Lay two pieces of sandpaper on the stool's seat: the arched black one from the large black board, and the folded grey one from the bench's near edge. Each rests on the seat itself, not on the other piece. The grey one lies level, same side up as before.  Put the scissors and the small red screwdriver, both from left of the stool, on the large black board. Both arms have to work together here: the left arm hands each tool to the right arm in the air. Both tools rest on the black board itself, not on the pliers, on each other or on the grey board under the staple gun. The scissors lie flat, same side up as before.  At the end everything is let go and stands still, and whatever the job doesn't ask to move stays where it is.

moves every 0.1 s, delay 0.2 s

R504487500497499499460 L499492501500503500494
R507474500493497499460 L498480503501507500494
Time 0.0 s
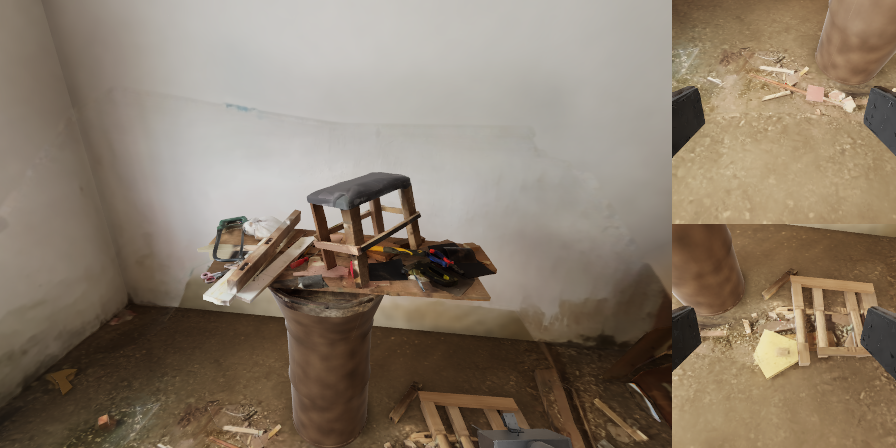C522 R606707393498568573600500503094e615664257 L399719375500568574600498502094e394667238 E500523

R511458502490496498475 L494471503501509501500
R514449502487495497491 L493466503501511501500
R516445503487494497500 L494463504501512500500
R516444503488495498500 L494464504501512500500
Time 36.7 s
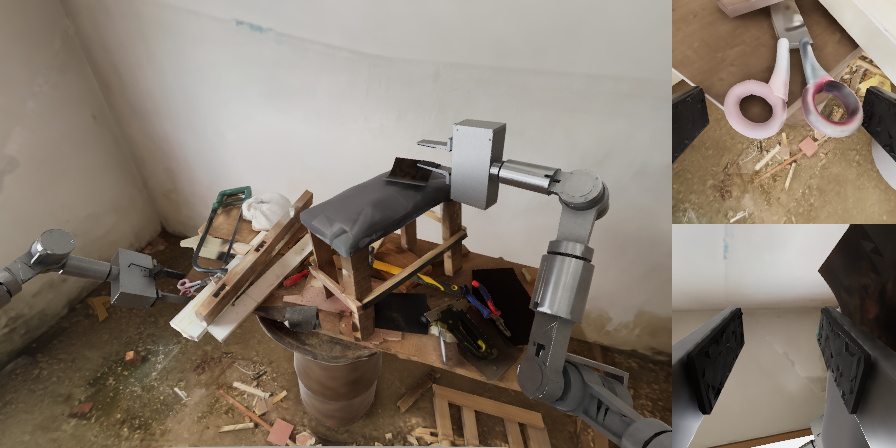C540 R552591418441522578515598484042e587631304 L394687394562571533548500412089e342617290 E500540

R508498492501500501500
R507498493
R505499495501500501500
R505498496
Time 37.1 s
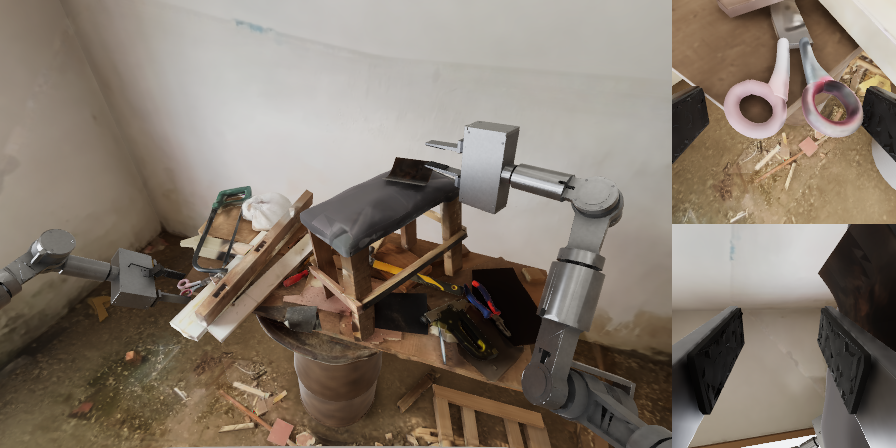C540 R556589414441519578513598486042e589633302 L394687394562571533548500412089e342617290 E500540

R505499495
R505499495501500500500
R504499496
R504499496501500501500
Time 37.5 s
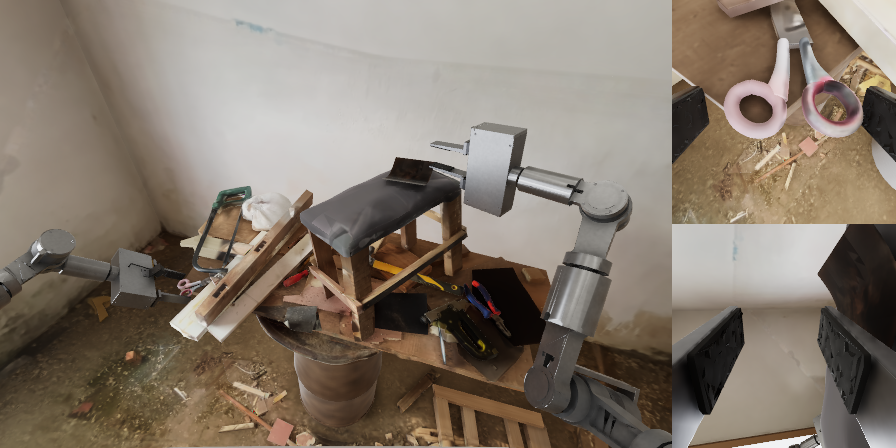C540 R558589412440517578512598488042e590635301 L394687394562571533548500412089e342617290 E500540

R503498496
R503499497
R503499498
R503500498
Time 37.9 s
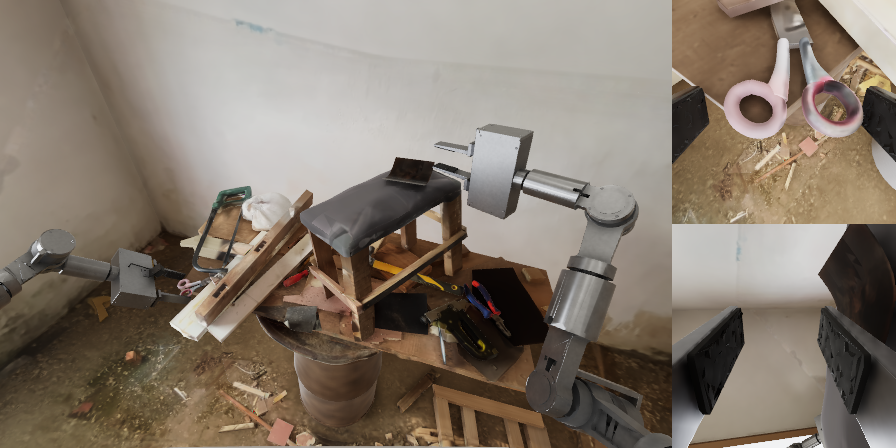C540 R559588410440516579512599489042e591636300 L394687394562571533548500412089e342617290 E500540

R502499498
R502499497501500501500
R502499497
R502500498
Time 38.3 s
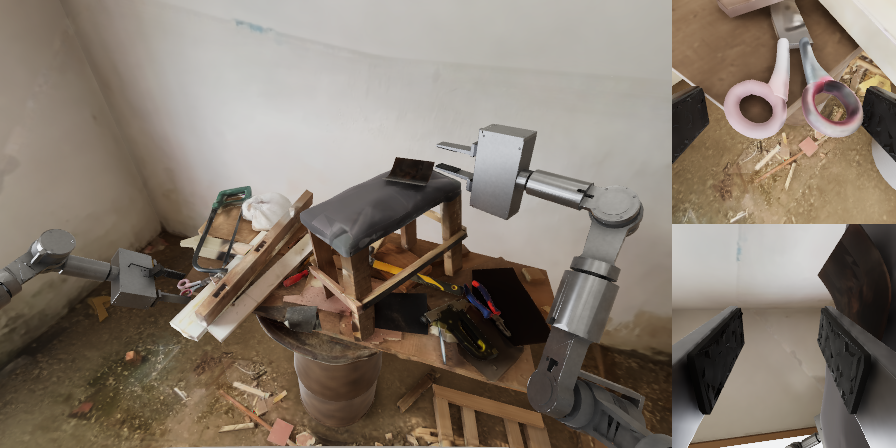C540 R560588410440516579511599489042e591636300 L394687394562571533548500412089e342617290 E500540

R502499498
R503499498
R503499498
R502499498
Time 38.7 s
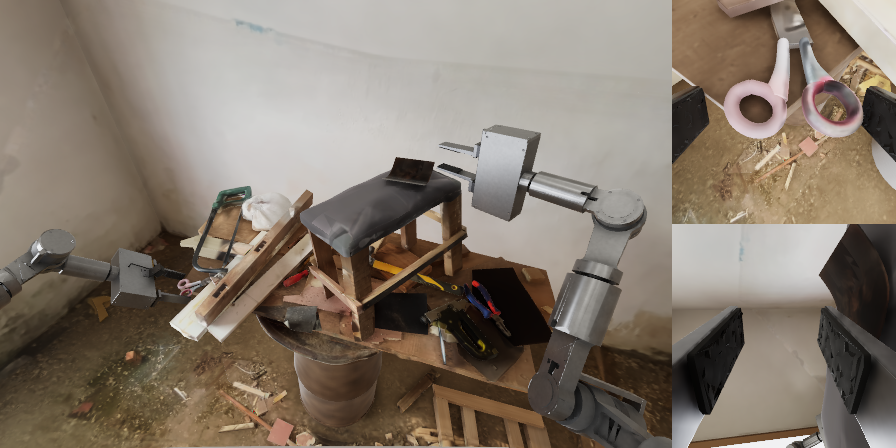C540 R561588409440515579511599490042e592637299 L394687394562571533548500412089e342617290 E500540

R502499498501500500500
R501500498
hold
hold
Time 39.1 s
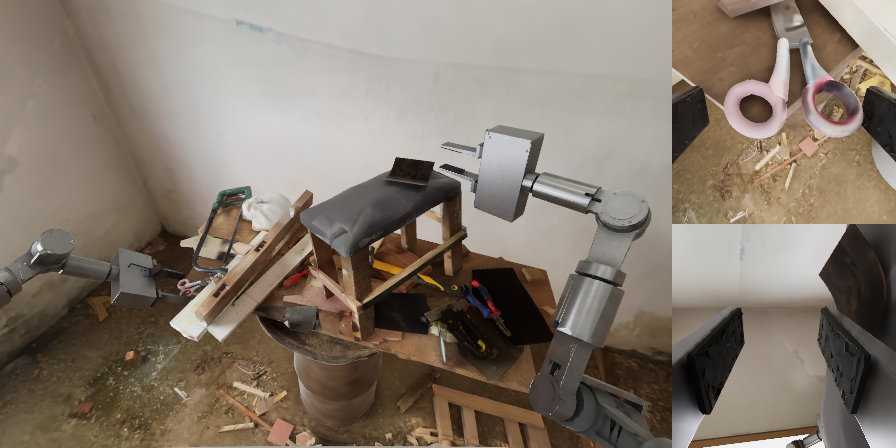C540 R562587408440514579511599490042e592637299 L394687394562571533548500412089e342617290 E500540

hold
hold
L500500500500500499460
L500500500500500499460
L500500500500500500460
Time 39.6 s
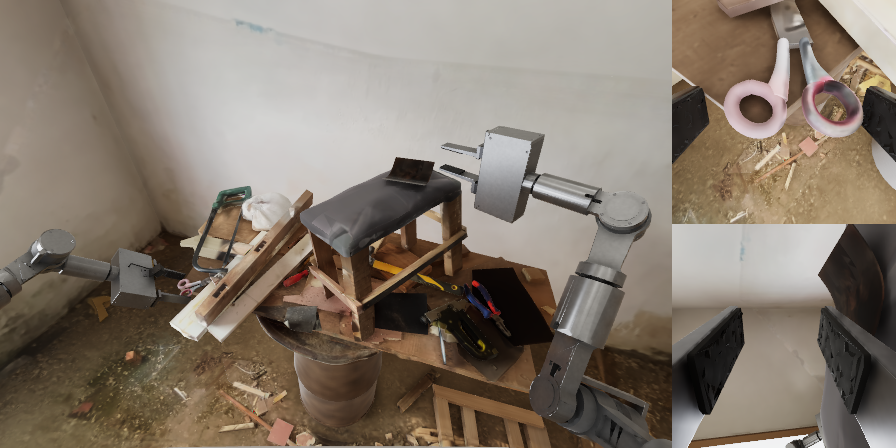C540 R562588408440514579511599490042e592637299 L394687394562571533548500412082e342617290 E500540

L500500500500500500460
L500500500500500500460
hold
hold
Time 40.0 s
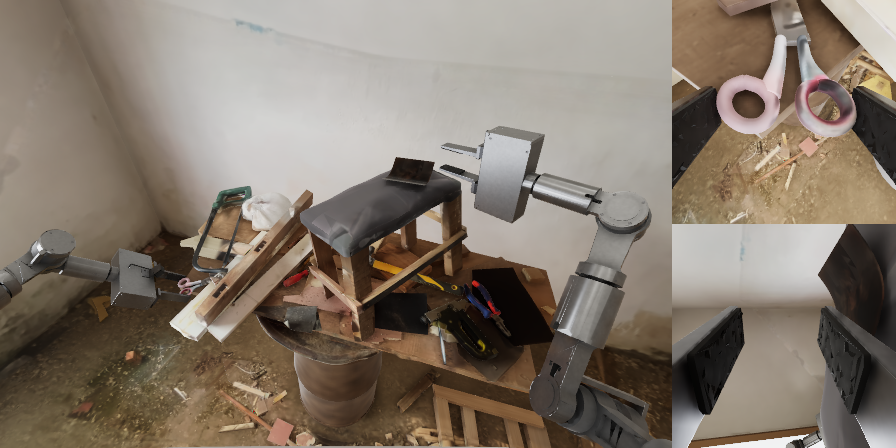C540 R562588408440514579511599490042e592637299 L394687394562571533548500412074e341617290 E500540

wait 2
L495499496
L491499492
L489500490
L489500490
L493500494
L493500494
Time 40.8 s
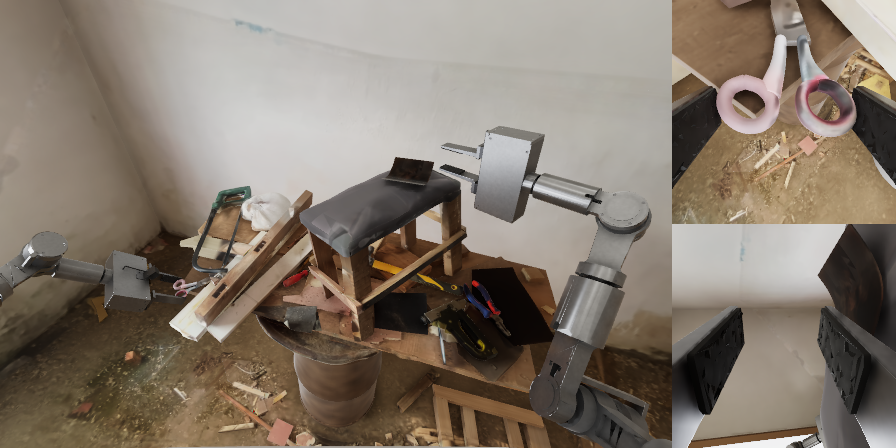C540 R562588408440514579511599490042e592637299 L391687391562571534548500412074e339617288 E500540

L491500491
L489500490
L489500490
L489500490
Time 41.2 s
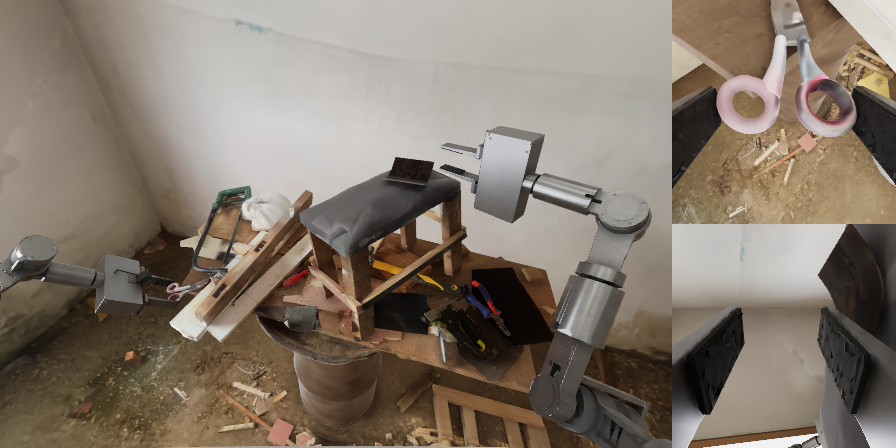C540 R562588408440514579511599490042e592637299 L389687389562571534548500412074e337617285 E500540

L489500490
L490500491
L490498491
L490497490
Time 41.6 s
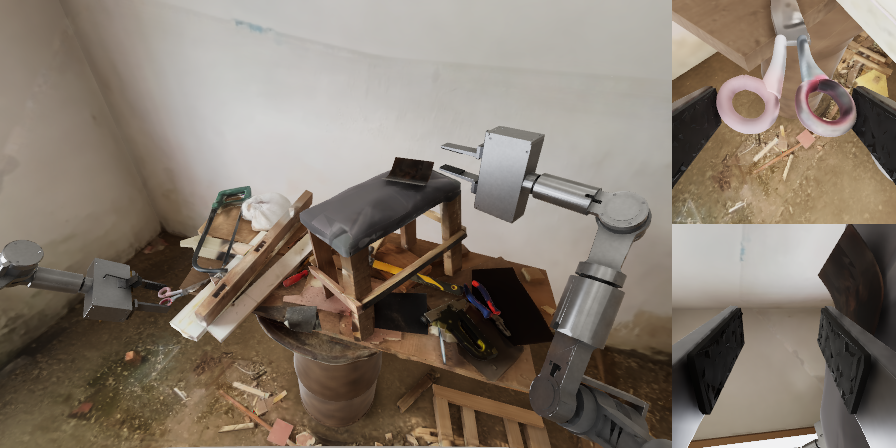C540 R562588408440514579511599490042e592637299 L384687385562571534548500412074e334616281 E500540

L490497490
L490498489500499500490
L491497489
L490497489
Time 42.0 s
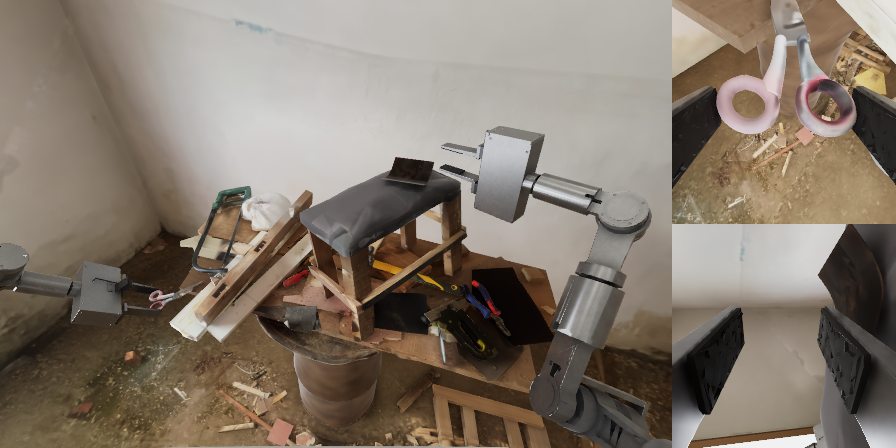C540 R562588407440514579511599490042e592637299 L380685380562571534548500412074e330615277 E500540

L493498493
L501482489500494500490
L507464483500490500490
L507460478500490501490
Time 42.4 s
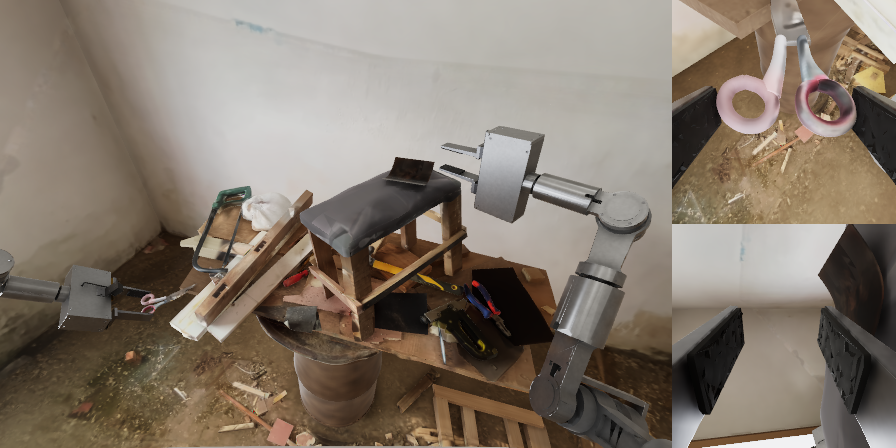C540 R562588407440514579511599490042e592637299 L377683376562570535550500413074e326613271 E500540

L507461478500490501490
L507460479500490501490
L507460479500490501490
L504478488500495501490
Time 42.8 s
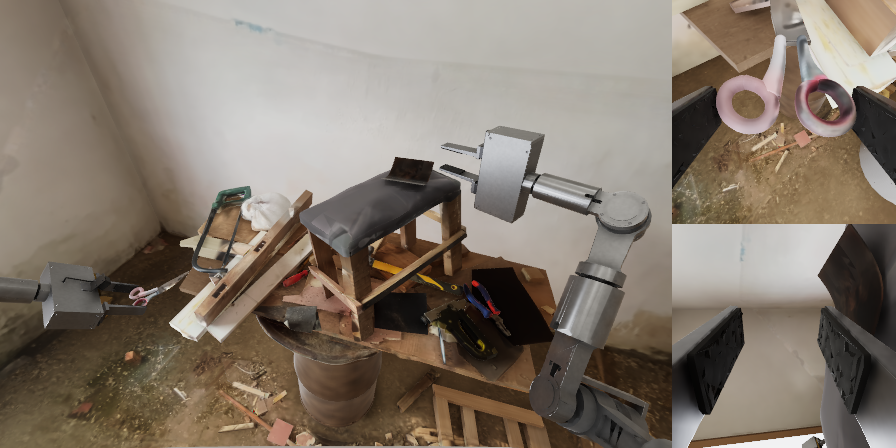C540 R562588407440514579511599490042e592637299 L381665368555570545564499423074e315603258 E500540

L500496496
hold
hold
hold
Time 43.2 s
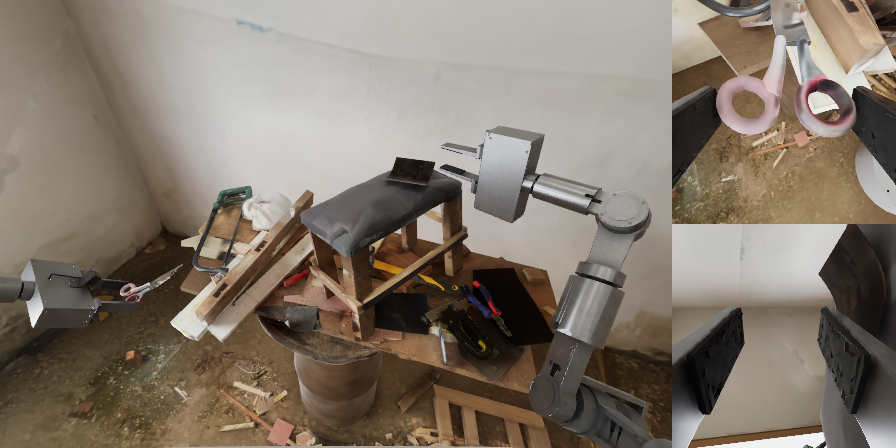C540 R562588407440514579511599490042e592637299 L382657364551571548569499427074e311595254 E500540

L508503498500501499490e502504501
L530510492498505497490e508517508
L560517485496510494490e517532518
L590516480495515492490e527542530
L616509473495521492490e538547543
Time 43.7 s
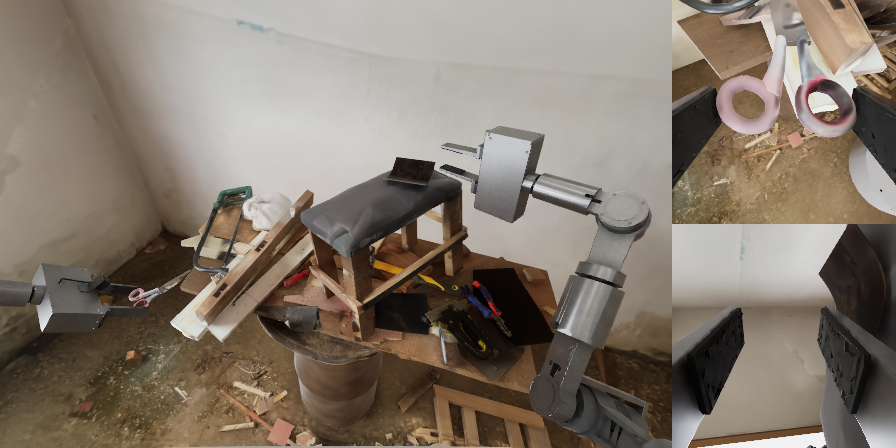C540 R562588407440514579511599490042e592637299 L390661362556571544565496424074e314600257 E500540

L633496465497526492490e550545554
L640483455500530493490e560538562
L635473447504532496490e568526566
L621467442507533498490e572513566
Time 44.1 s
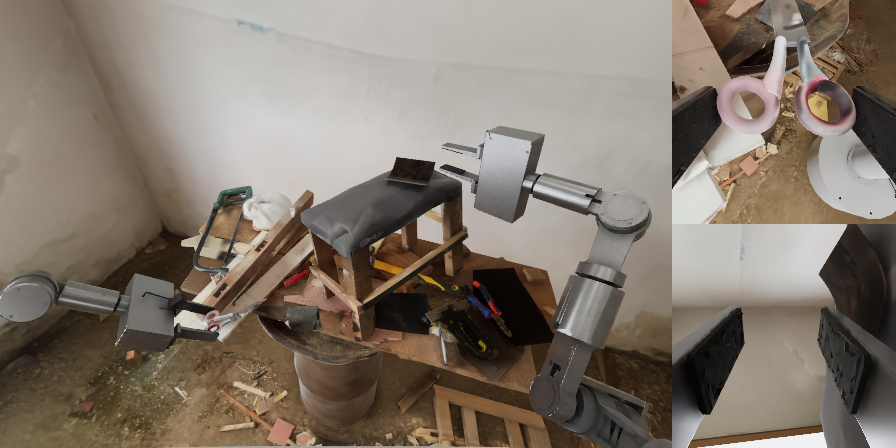C540 R562588407440514579511599490042e592637299 L440664348573566517535485408074e331617275 E500540

L600466441509531500490e571502561
L576470446510527502490e564493550
L552478457509521503490e550490537
L529487475506512502490e531492522
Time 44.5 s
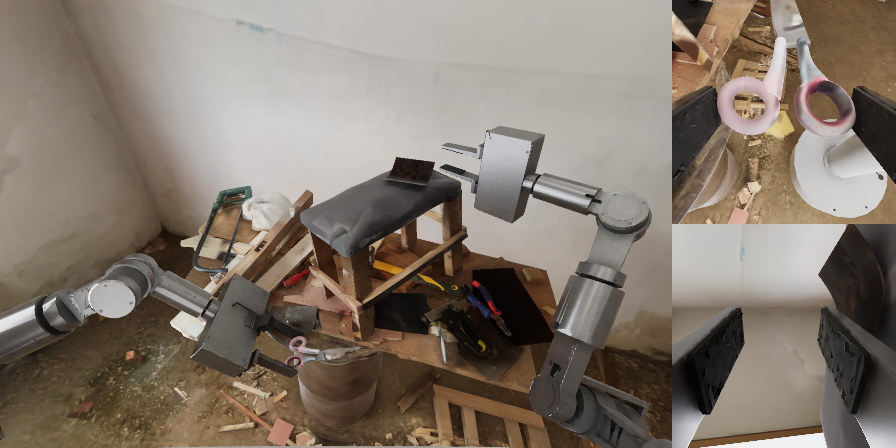C540 R562588407440514579511599490042e592637299 L488652324575565488490494401074e358623300 E500540

L511494491503504500490e511496508
L502499499
hold
hold
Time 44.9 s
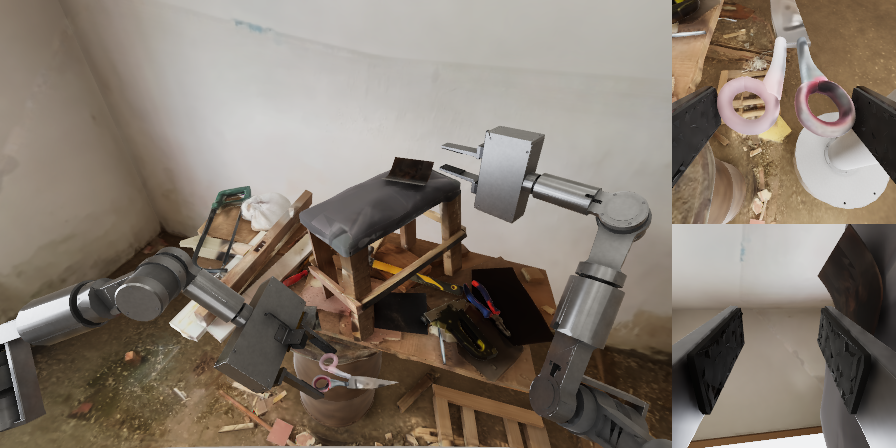C540 R562588408440514579511599490042e592637299 L499648314572567482475501403074e371621309 E500540

hold
L507506499e509508497
L523521497501501500490e530530487
L540537492e553552473
L549543486e565559460
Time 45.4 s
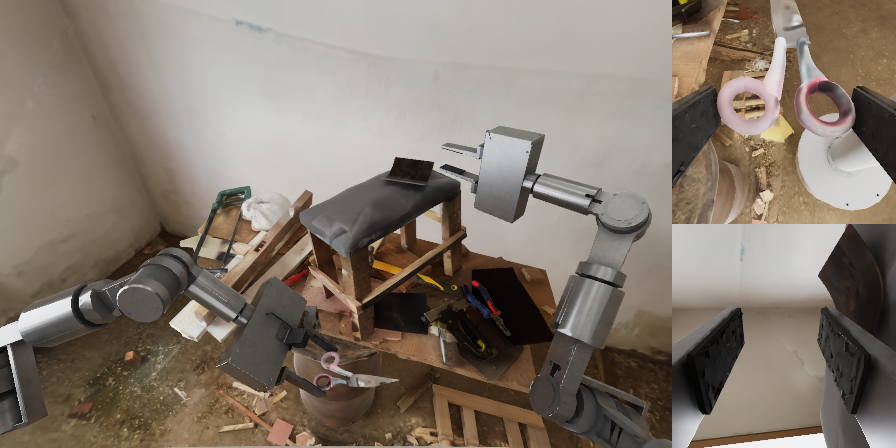C540 R562588408440514579511599490042e592637299 L501650315572567483475502403074e374624307 E500540

L546539483498499499490e561550457
L531525486e541531468
L512510493e518512486
L503501498
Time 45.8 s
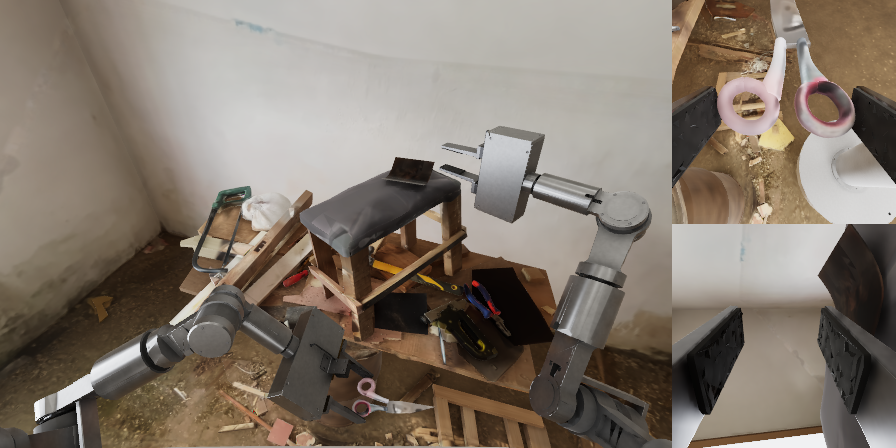C540 R562588407440514579511599490042e592637299 L518666310572567482475501403074e396643294 E500540

hold
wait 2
R496499496501498498500e501500500
R481499485505494491500e505501500
R464501470510488481500e510503499
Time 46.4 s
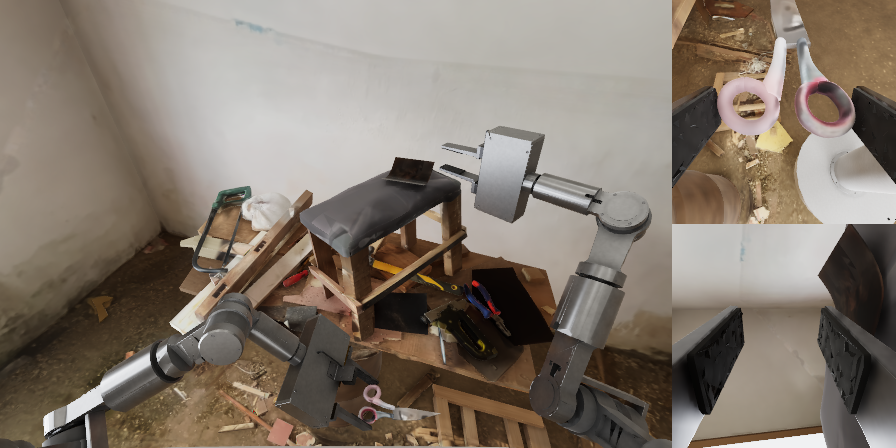C540 R562587407440514579511599491042e593637298 L520668309572567482475500403074e399646291 E500540

R449508454514481473500e516503500
R440519439516475466500e520503499
R438535425519471461500e523503499
R444551413520466459500e526504497
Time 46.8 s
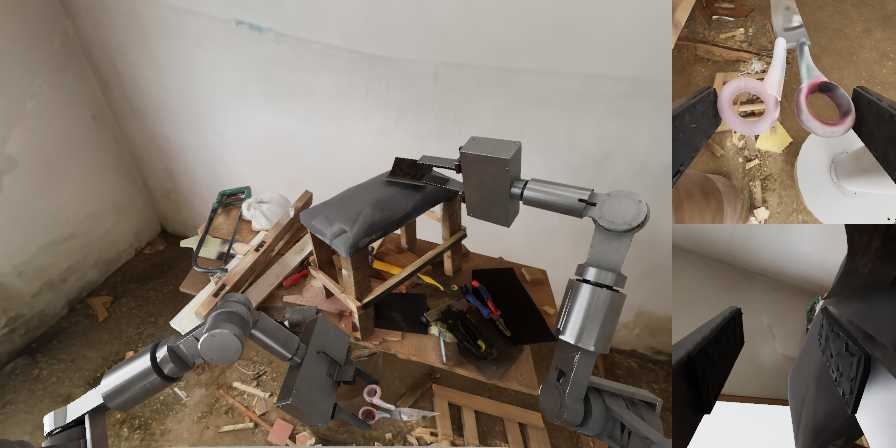C540 R545590391429523567542590513042e597639298 L520668309572567482475500403074e399646291 E500540

R457568404519462458500e528504496
R474579400517460459500e530504495
R493584401515460461500e530503495
R511582406512460465500e528502494
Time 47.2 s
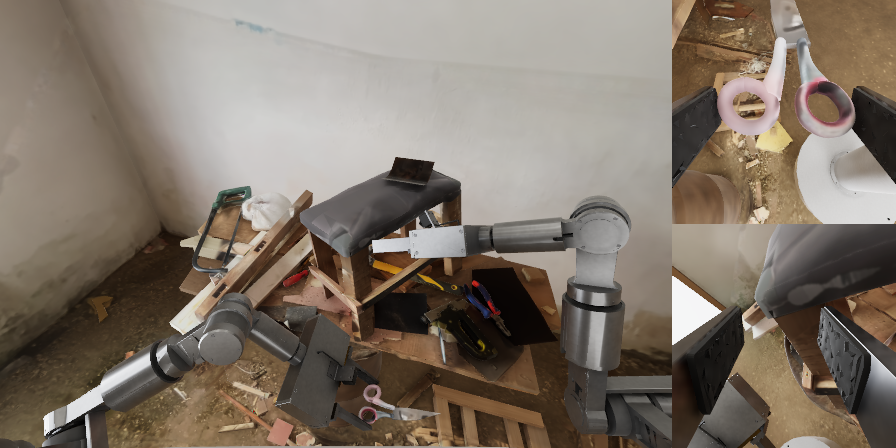C540 R524610358424549542564550558042e607640297 L520668309572567482475500403074e399646291 E500540

R525573417509463470500e526501494
R531559432506469475500e522500495
R528543450503476482500e516499497
R518524472501486490500e509500498
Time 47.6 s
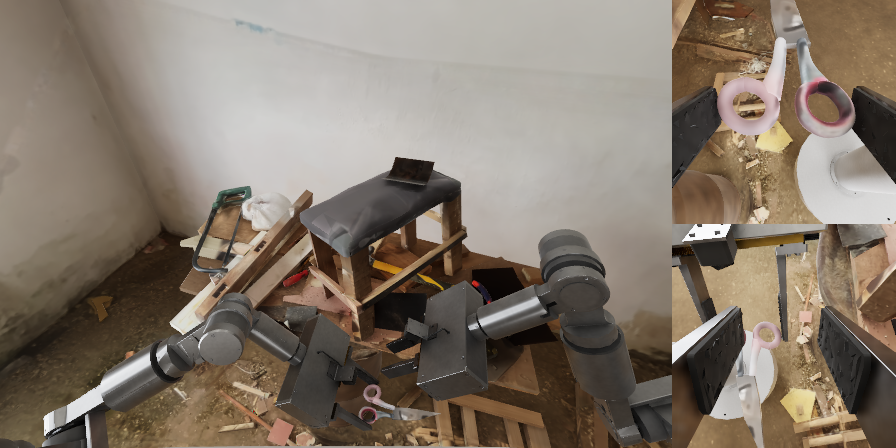C540 R528647315444582511526504596042e619641294 L520668309572567482475500403074e399646291 E500540

R508508490500495496500e503500499
R502501498
hold
hold
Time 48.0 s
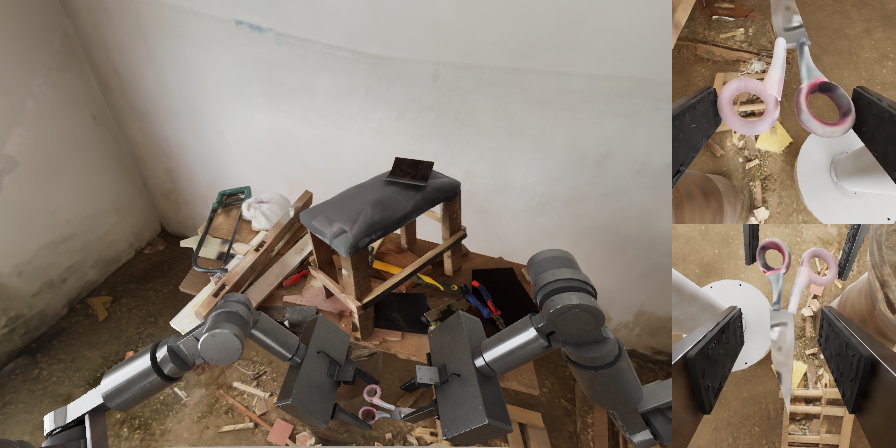C540 R534656304454589504509500600042e623641294 L520668309572567482475500403074e399646291 E500540

hold
L501492500
L502483500
L503475500e520499501
L504469500e526499501
L504480499
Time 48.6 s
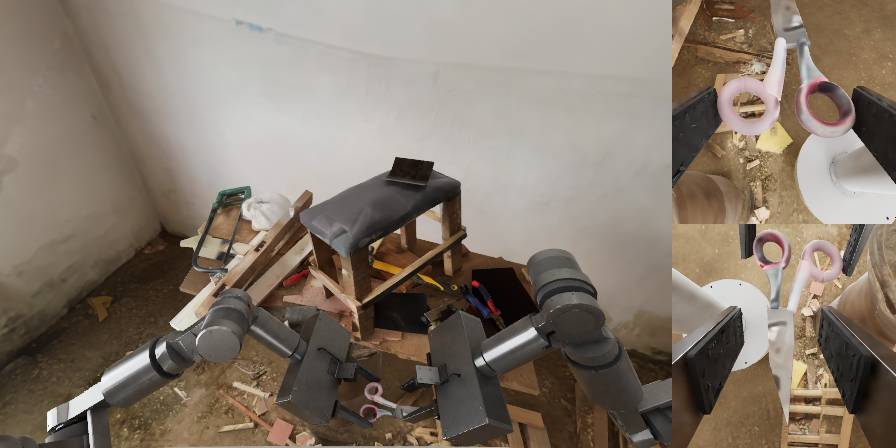C540 R535656304454589504509500600042e623641294 L520663309572567482475501403074e401645292 E500540

L501495499
hold
hold
R500500500500500500460
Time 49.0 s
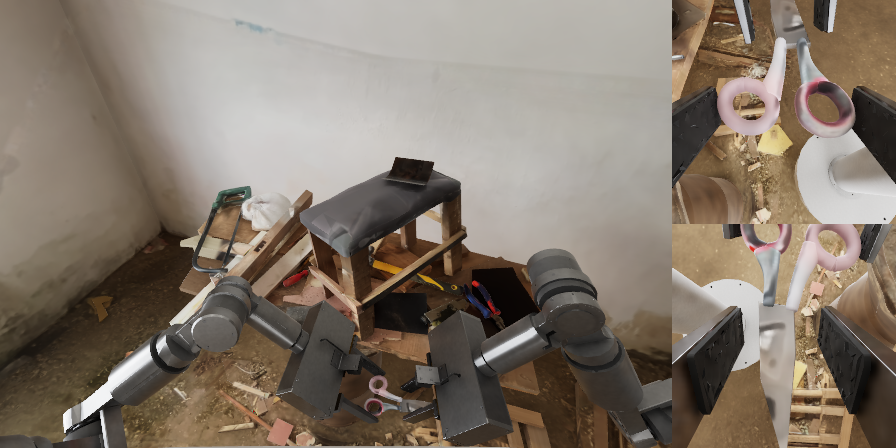C540 R535656304454589504509500600042e623641294 L522657308572567481474501403074e407645292 E500540

R500500500500500500460
R500500500500501500477
R500500500500501500481
R500500500500500500481
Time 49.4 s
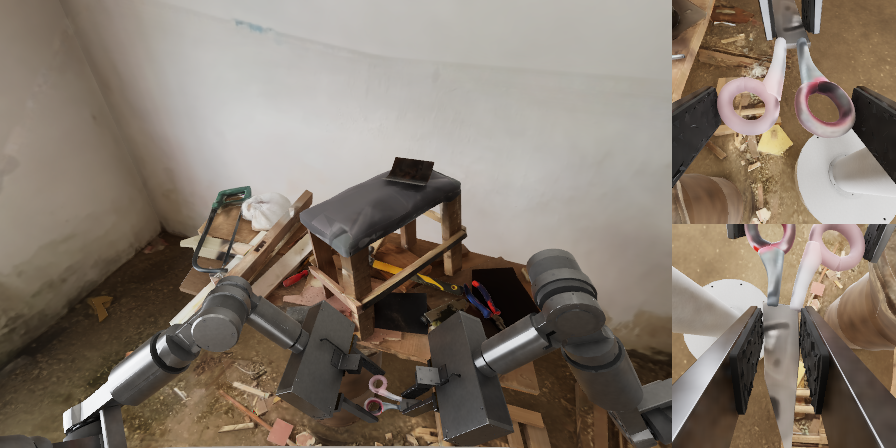C540 R535656304454589504508500600020e623641294 L522657308572567482475501403074e407645292 E500540

R500500500500500500481
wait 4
L500499500500500501521
L500499500500500501521
L499499501500500500514
L498498501e508504493
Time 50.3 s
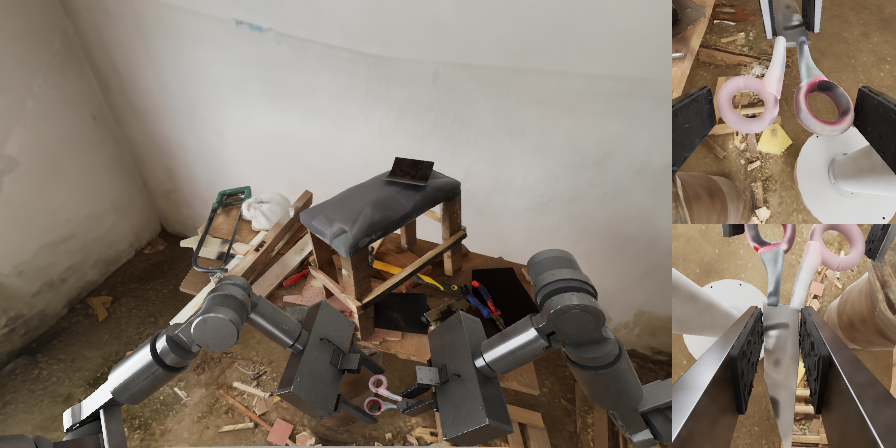C540 R535656304454589504509500600020e623641294 L522657309572567482475500403087e407645292 E500540

L494492501e507502496
L491486502
L487482503
L485480504
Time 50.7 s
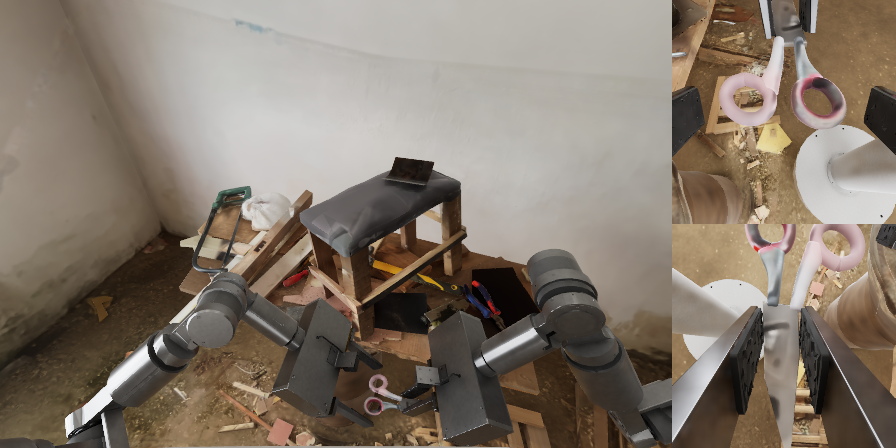C540 R535656304454589504509500600020e623641294 L520655309572567481475500403094e408646291 E500540

L491488503
L497497501
hold
hold
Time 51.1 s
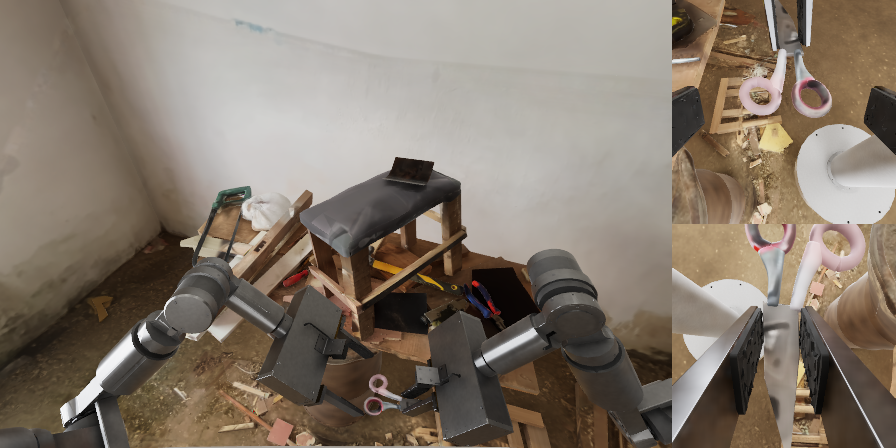C540 R535656304454589504509500600020e623641294 L516648310572567482475501403094e406644294 E500540

hold
R502500512500505501490e503500499
R509501544499518502490e510499497
R525504584497534504490e519498494
R552509614498546504490e528498490
R586516628499554503490e533496487
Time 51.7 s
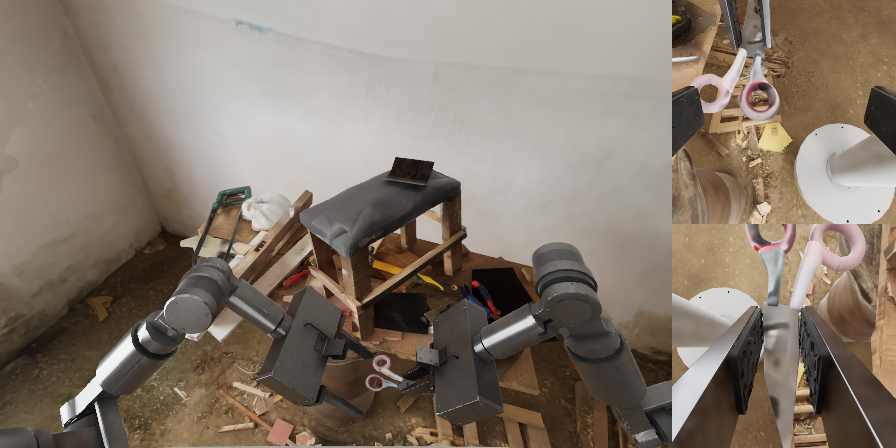C540 R536656312454588509520501598020e624641293 L515649310572567482475501403094e406644294 E500540

R618522624500556501490e535495485
R577514567500531500490e520497491
R585515552501528498490e519497491
R620521561501538497490e524495488
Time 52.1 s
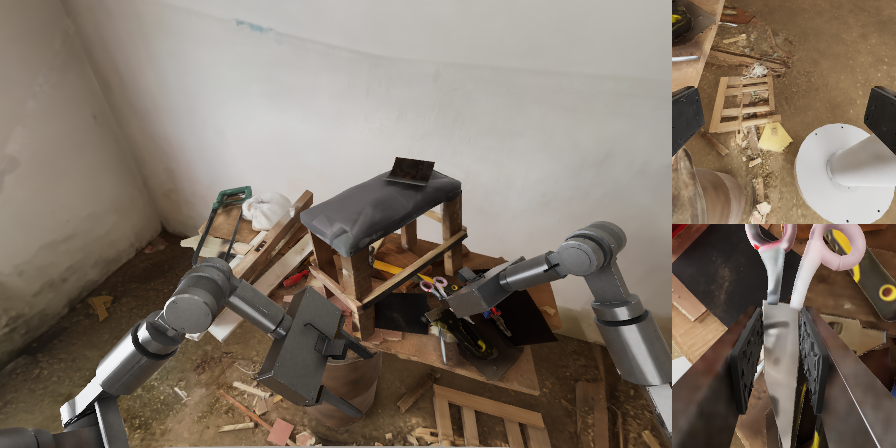C540 R573662367470587540584505554020e638639288 L515649310572567482475501403094e406644294 E500540

R623519548502536496490e523494489
R576511523501521497490e514497492
R529504507500507498490e505498498
R505501501
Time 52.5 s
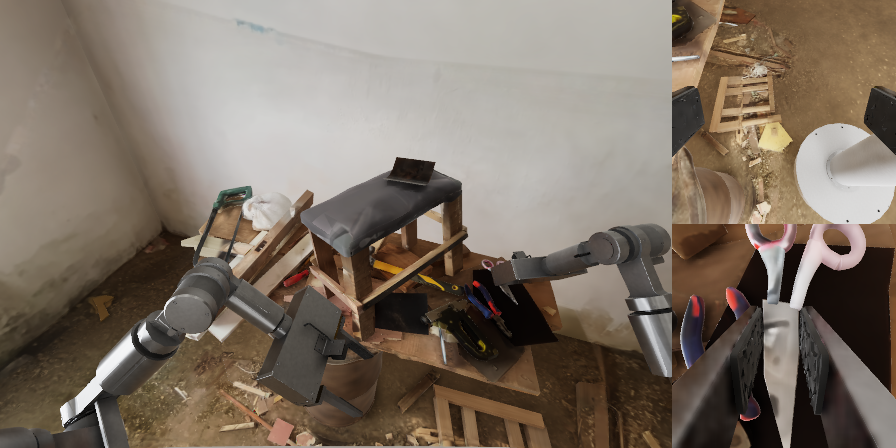C540 R616669387494587550599501510020e646638284 L515649310572567482475501403094e406644294 E500540

hold
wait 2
R498502500
R496506501
R495506501
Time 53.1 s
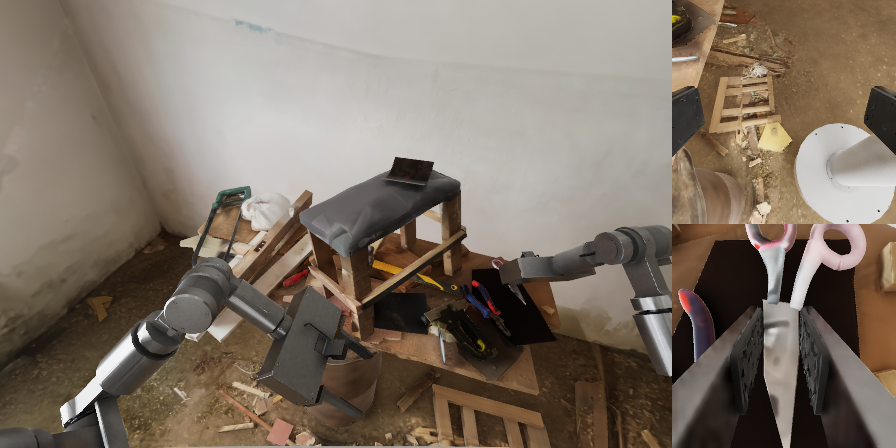C540 R620670388497587550600500507020e647638284 L515649310572567482475501403094e406644294 E500540

R494506500
R495507500
R496506500
R496505500
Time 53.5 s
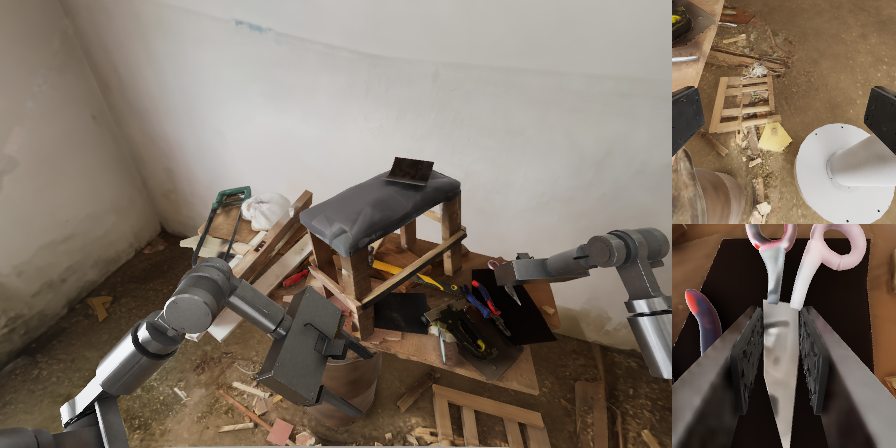C540 R618672388497586550600500507020e646639283 L515649310572567482475501403094e406644294 E500540

R496505500
R496506500
R496505500
R497504500500500501490
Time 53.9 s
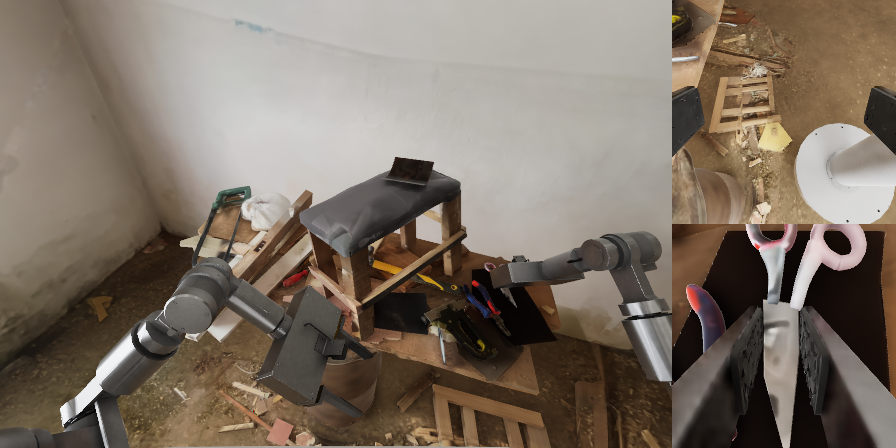C540 R616675388497586550600500507020e645639283 L515649310572567482475501403094e406644294 E500540

R498504500
R499504500
R499504500
R499503500
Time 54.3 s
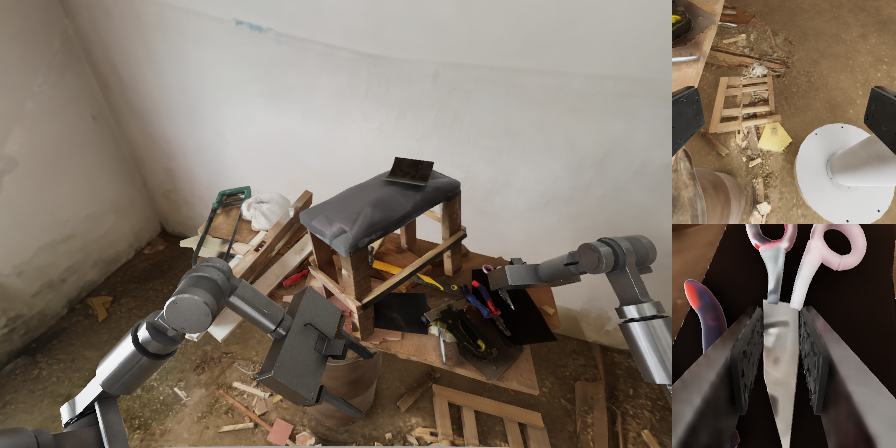C540 R615677388496586550600500507020e644640282 L515649310572567482475501403094e406644294 E500540

R499503500
R499502500
R499502500
R499503500
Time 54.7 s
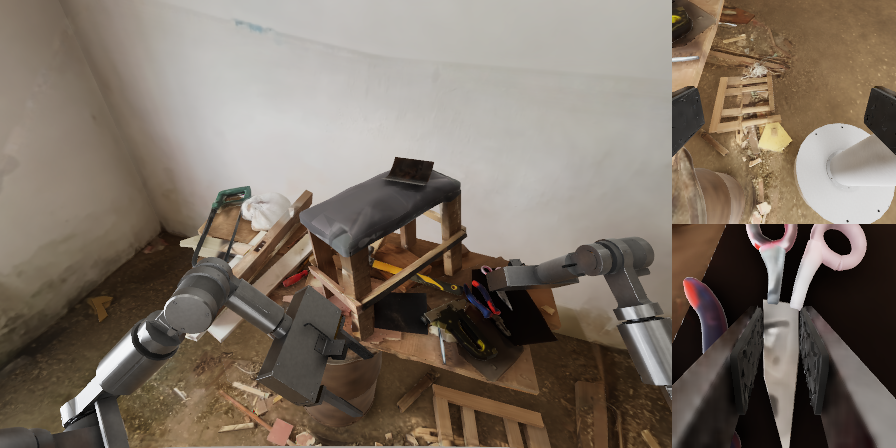C540 R615678389496586550600501507020e644641282 L515649310572567482475501403094e406644294 E500540

R500504500
R500503500
R500503500
R500503500
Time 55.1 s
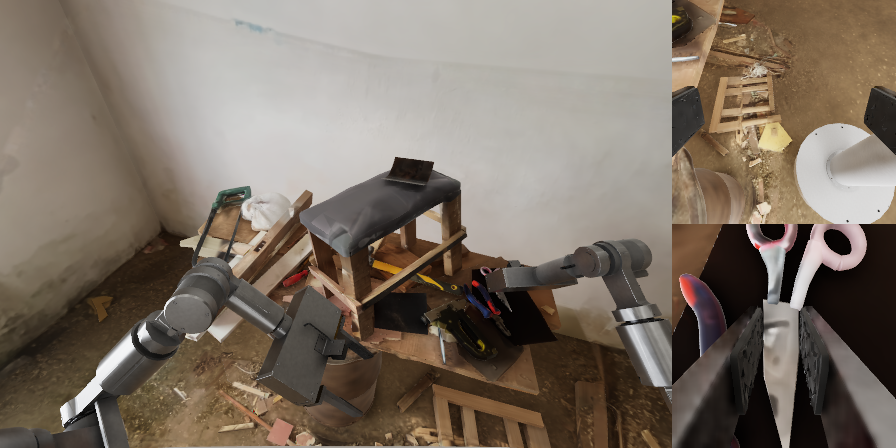C540 R614679389496586550600501507020e644641282 L515649310572567482475501403094e406644294 E500540

R500503500
R500503500
hold
hold
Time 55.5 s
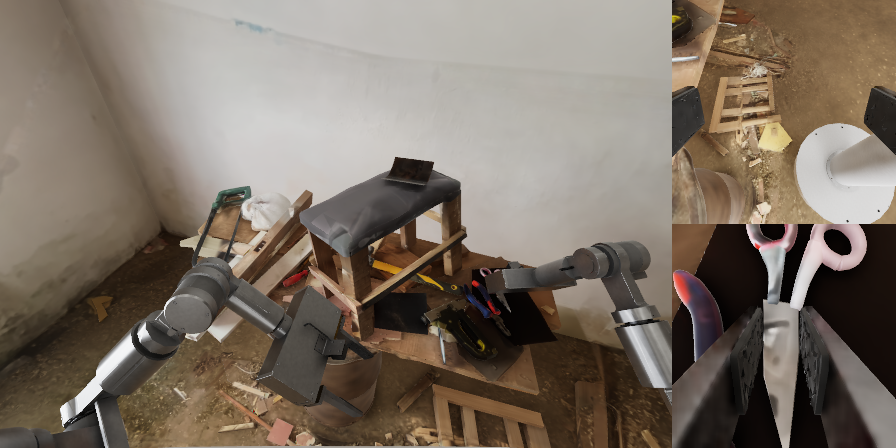C540 R615680389496586550600501507020e644641281 L515649310572567482475501403094e406644294 E500540

hold
hold
R500499500500500500517
R499498500500500500517
R500498500500500500510
